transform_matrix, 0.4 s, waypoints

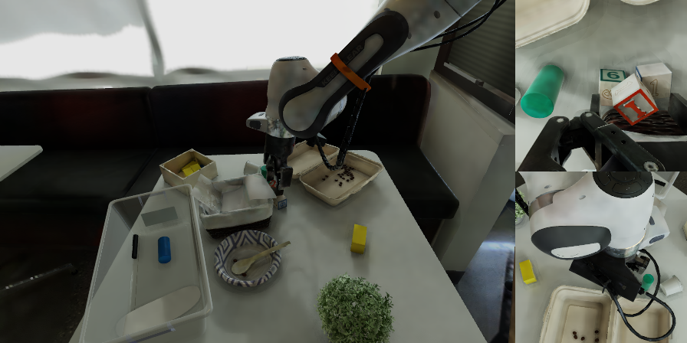R 670 -12 54, 8 13 -99, -84 54 0, 65. Camera 291 481 544, 54 -61 -57, -78 -63 -7
matrix: -0.530 -0.844 0.079 0.670 -0.835 0.536 0.125 -0.012 -0.148 0.000 -0.989 0.054; gripper: 0.065

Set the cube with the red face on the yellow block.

matrix: -0.531 -0.844 0.073 0.669 -0.835 0.536 0.121 -0.011 -0.141 0.003 -0.990 0.054; gripper: 0.011
